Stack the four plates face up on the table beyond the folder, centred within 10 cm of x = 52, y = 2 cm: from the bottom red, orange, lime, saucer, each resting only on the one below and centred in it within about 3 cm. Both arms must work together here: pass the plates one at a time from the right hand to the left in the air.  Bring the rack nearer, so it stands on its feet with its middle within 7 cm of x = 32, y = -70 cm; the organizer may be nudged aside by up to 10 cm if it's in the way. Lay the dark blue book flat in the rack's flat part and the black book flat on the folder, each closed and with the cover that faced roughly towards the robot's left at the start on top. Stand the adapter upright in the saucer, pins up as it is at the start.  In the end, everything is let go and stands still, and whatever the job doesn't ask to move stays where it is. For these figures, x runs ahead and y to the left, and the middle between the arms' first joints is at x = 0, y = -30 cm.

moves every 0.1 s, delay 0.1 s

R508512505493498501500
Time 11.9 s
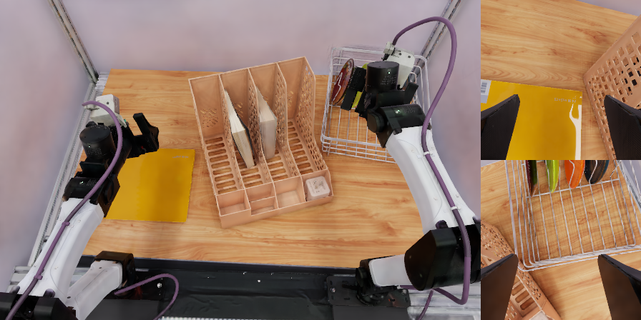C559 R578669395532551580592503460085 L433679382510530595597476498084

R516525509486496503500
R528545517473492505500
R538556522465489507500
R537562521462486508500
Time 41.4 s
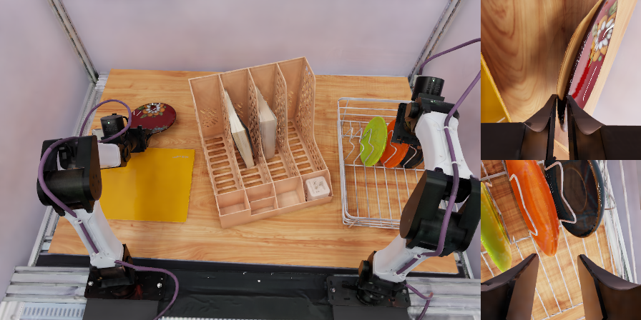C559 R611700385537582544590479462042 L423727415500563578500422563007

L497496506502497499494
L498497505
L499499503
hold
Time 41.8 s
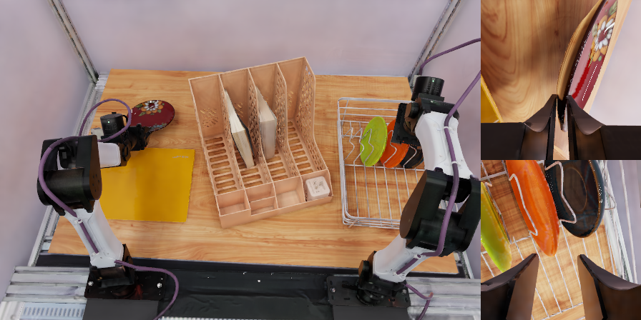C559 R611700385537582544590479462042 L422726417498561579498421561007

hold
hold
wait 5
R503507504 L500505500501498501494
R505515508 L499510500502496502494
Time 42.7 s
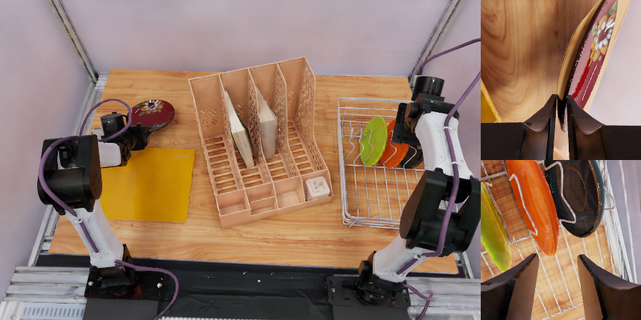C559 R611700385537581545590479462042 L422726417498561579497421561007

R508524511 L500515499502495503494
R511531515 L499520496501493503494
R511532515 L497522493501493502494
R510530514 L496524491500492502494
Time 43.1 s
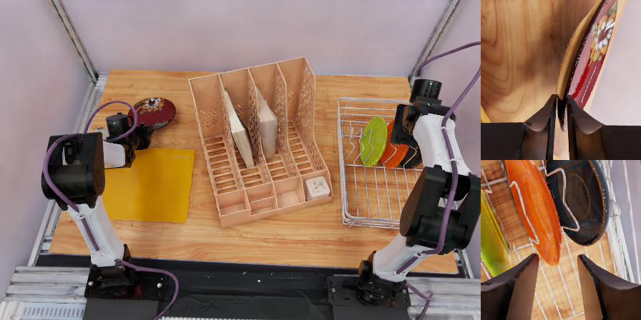C559 R612704387538581546590479462042 L423728419494558581497418558007

R509520509499500500490 L496518491499494501494
R507513506499500500490 L496512491499495501494
R505510504499500501493 L497507491499497500494
R505510502 L497508490
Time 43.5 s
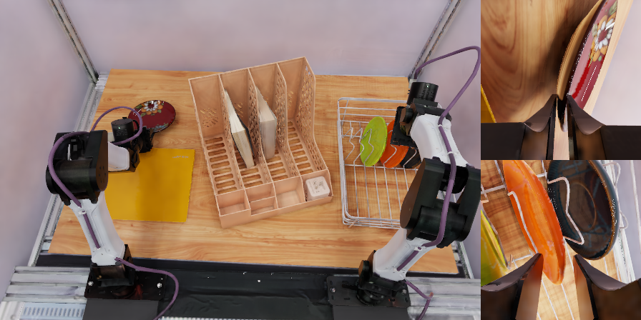C559 R613708390538580546590479463033 L423731420490557582496418557007

R505511501 L498510489
R504511501 L498510489
R503510500498500501491 L499510490
R501506501499500501491 L499506494
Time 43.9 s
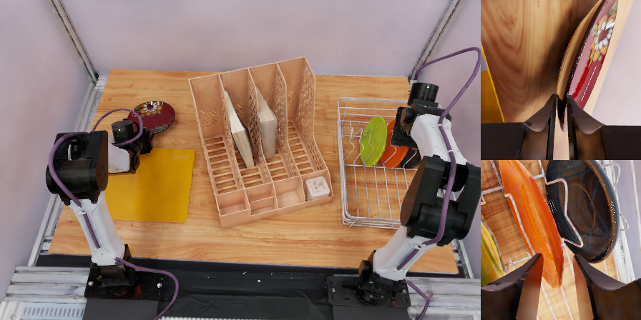C559 R614710390538581545590479463032 L423732419490556582495417556007

R500501501500500500493 L499506494
L499505495
L500505495
L500505496
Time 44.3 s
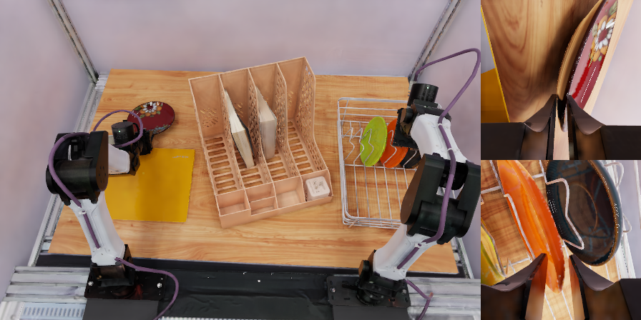C559 R614711390537581545590479463024 L423732418489556582495417556007

R500500500500500500477 L501500495497500500514
R500500500500500500476 L500495495497500500514
R500500500500500500486 L502489486497500500513
R499499500500500501494 L503480480
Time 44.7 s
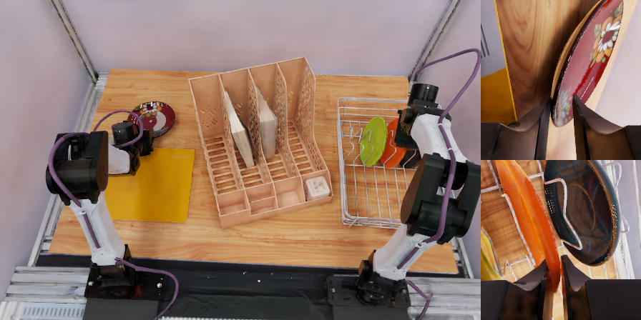C559 R614711390538581545590478463008 L422733417489558581495418558019

R499499500500500501494 L505467473
R499500500500500501494 L505458471
R500489500 L506446471
R502478499 L506443470498501500500
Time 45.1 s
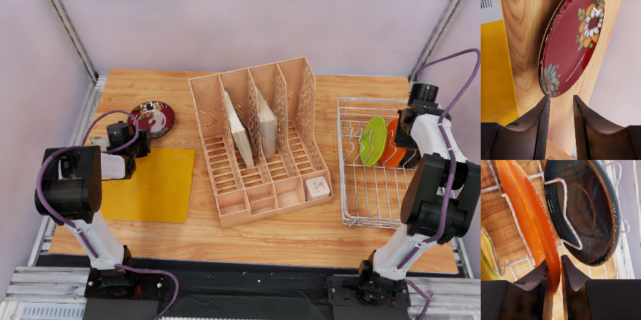C559 R614711390538581545590478463008 L423721410489555583495417555020

R505463498501501500494 L507445463495505500500
R507450498 L508449457493509500500
R509434497509502499494 L510448451492515499500
R511421494514503499494 L512444449493521500500
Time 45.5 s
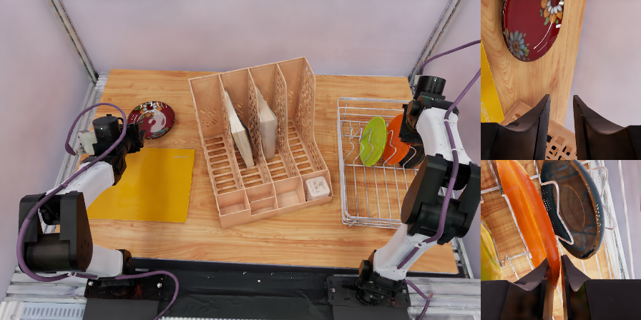C559 R616704390537582544591479463007 L425700400491552585496414552020

R513409490519505498494 L517442446494525500500
R514398490523506497494 L526445443493529500500
R506396488524505499494 L541453442493534499500
R497401486523504502494 L552458441493537498500
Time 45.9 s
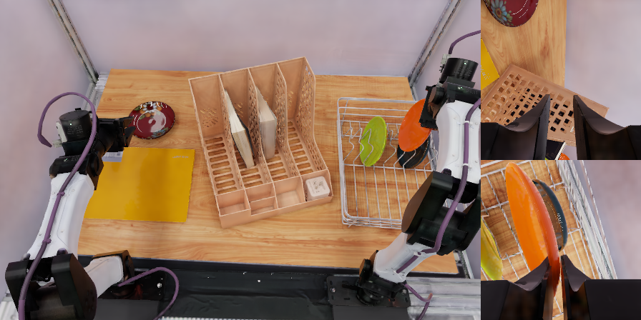C559 R621681389541574554588483456007 L427678387505550587505413549020

R467430480515501513494 L565466443493539498509
R440455475509498522494 L573470444494539498509
R417480470502495529494 L581474447496540498512
R404491468499493533494 L582476450497539498506
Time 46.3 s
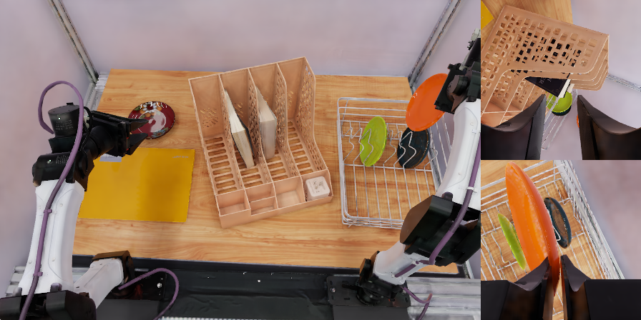C559 R615662385536569563588498452007 L443665373533551579521414547029

R399493469499493535494 L578478454499536498510
R401492468499494535494 L575477459500533498506
R403494468498495535494 L564480467500528498508
R403498467497494536494 L554482475499523498500
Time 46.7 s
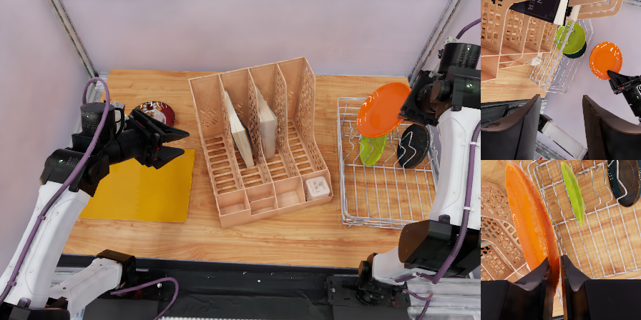C559 R587661378508577564588525459007 L468659358562550561536413535040

R404500468496495536494 L537485484499515499500
R405499470496495536494 L526487490499511499500
R406495472497495536494 L514488495500506499500
R407491476498496537494 L507490498500503499500
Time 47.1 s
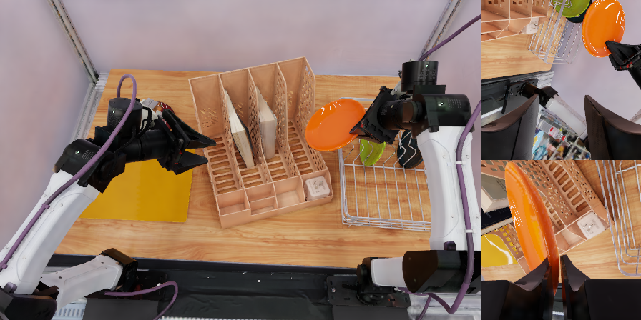C559 R558664369479579558579548463007 L481657352572550548541413529043

R410489479499496537494 L503492499
R411486482500497537494 L502492500
R423483486501498533494 L502493500
R433480490502499530494 L502493500
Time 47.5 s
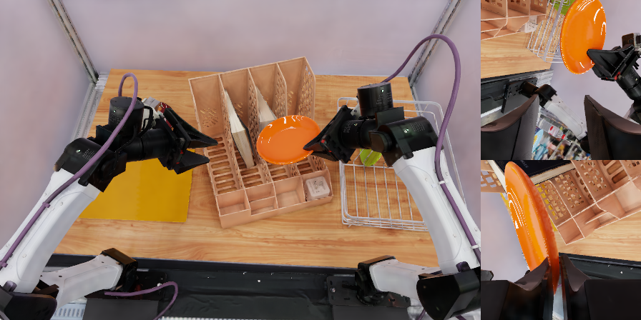C559 R532667360453572550564568464007 L481656352572550548541413528043

R448477496503500526494 L502494499
R457478497504500522494 L501497499
R472478499504500517494 L501500497
R483478499505500512494 L501501497
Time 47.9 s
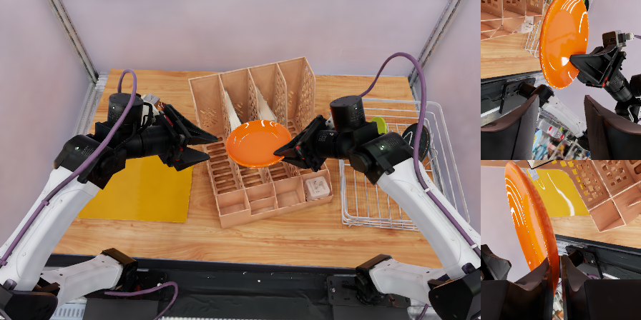C559 R517668358439563548550578462007 L482654353573549548541413528043

R491479500506500509494 L501501498
R494482499506499506494
R495484497505499505494
R495486497504498504494
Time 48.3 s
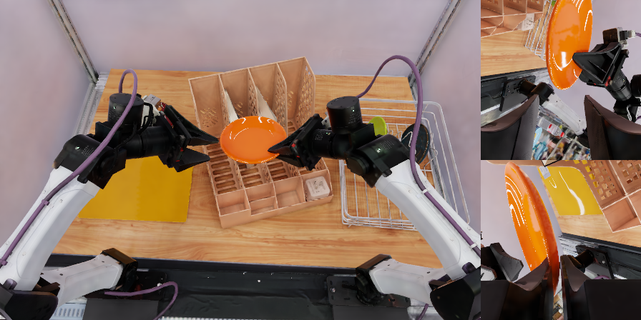C559 R515666359437559550545581462007 L482655352573550547541413528043

R496488496504498504494
R497491498503499503494
R498495499
hold
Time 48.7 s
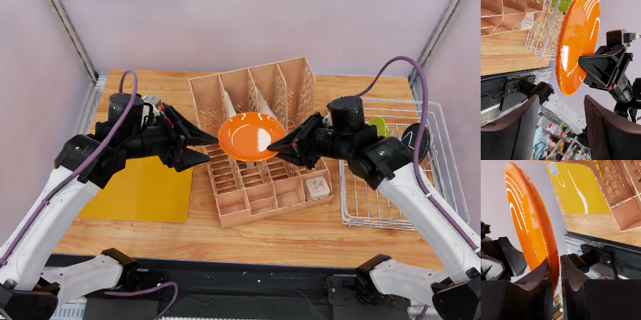C559 R514662358434555552543584466007 L482655352573550546541413528043

R500503500
R500503500
R500503500
hold
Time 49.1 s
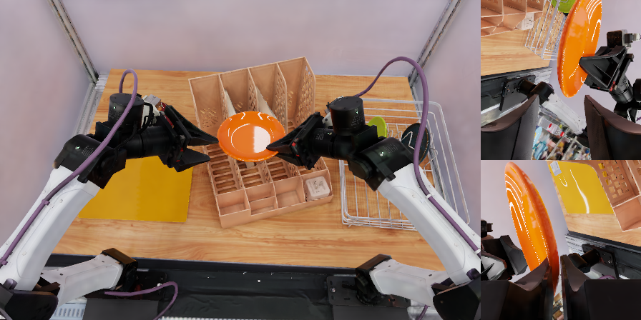C559 R513662358434554552542584466007 L482655352573550546541413528043

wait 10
L509506501496500500500
L518511502491500501500
L525517507490500501500
L526517512492498500500
L520511514497496499500
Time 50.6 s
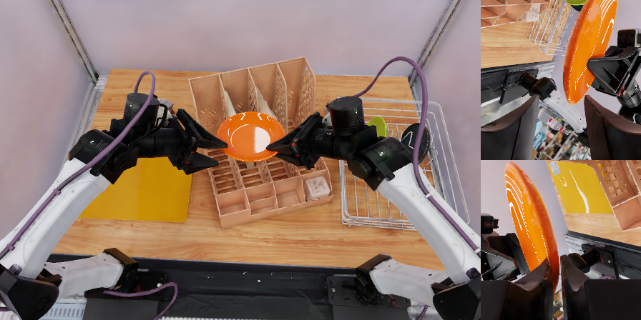C559 R513662358434555551543584466007 L488660352574555539544417534043

L515506514500496498500
L508503511501496499493
L504505508500497500493
L501505505500497500494
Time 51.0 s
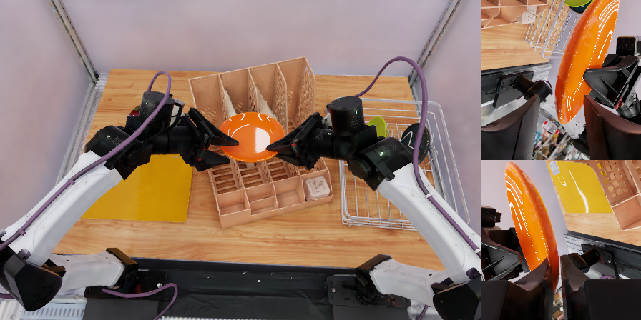C559 R513662358434555551543584466007 L492661355574555539542417536039

L500504504
L499505503
L499506503
L499506502499499501491
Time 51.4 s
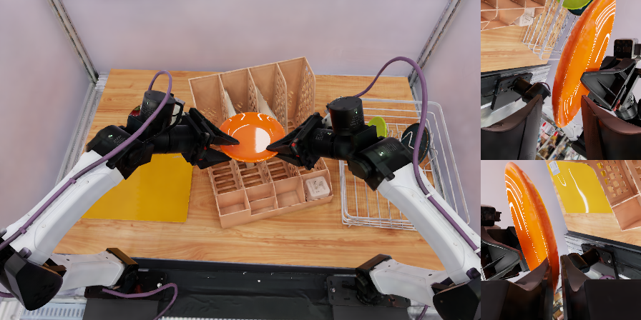C559 R513662358434555551543584466007 L493661355574554541541416536036

L499503501500499501491
L499501500500499501493
hold
hold
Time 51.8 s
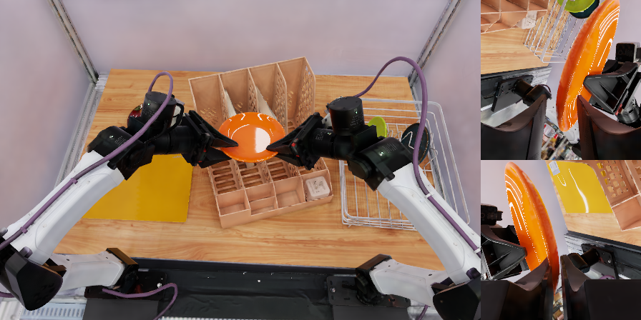C559 R513662358434555551543584466007 L492662356573555541542417537027

hold
L500500499500501500473
L500500499500501500473
L500500499500501500484
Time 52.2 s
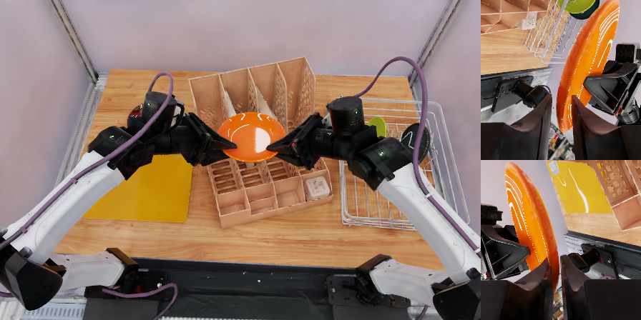C559 R513662358434555551543584466007 L492662356572555542542417537011

L500500499500501500494
L500500499500501500494
L500500499500501500494
R500500500500500500536
R500500500500500500536
R500500500500500500531
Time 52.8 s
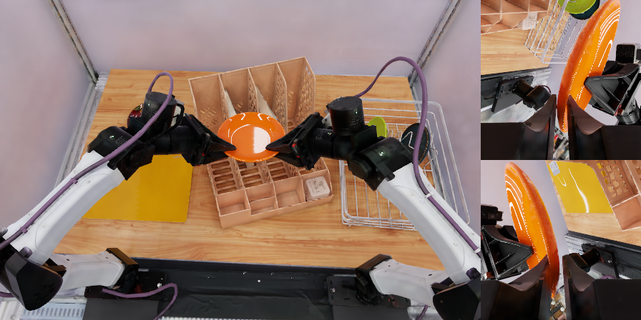C559 R513662358434555551543584465026 L492662356572555542542417537007

hold
hold
hold
hold
